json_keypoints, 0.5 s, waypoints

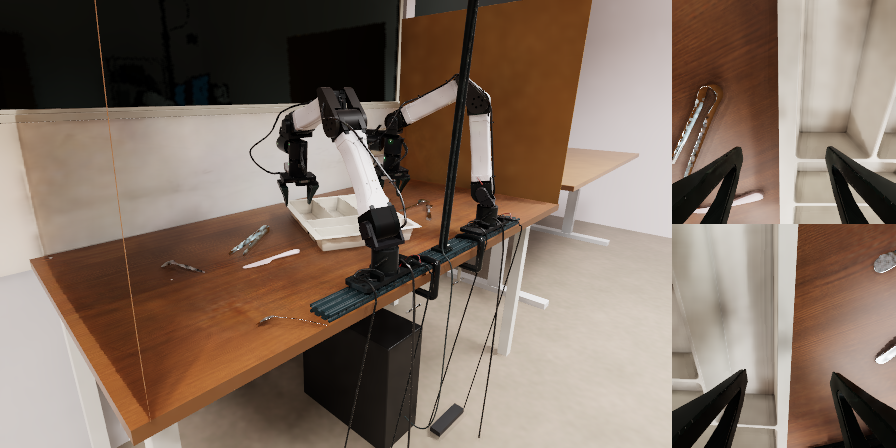R 302 -138 101, 9 -5 -99, -40 -92 1, 71. L 433 156 101, 9 -3 -100, -40 -92 -1, 71. Camera -530 913 428, 69 -66 -31, -69 -72 0
{"right": {"points": [291.4, -132.5, 220.4, 320.4, -96.5, 100.8, 284.3, -179.6, 101.4]}, "left": {"points": [422.4, 159.1, 220.6, 415.1, 114.5, 100.6, 451.5, 197.3, 101.6]}}

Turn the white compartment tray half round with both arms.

{"right": {"points": [294.9, -130.4, 190.2, 324.6, -94.0, 70.9, 287.6, -176.3, 70.7]}, "left": {"points": [426.1, 156.4, 187.7, 418.5, 111.0, 68.0, 456.0, 193.2, 68.6]}}
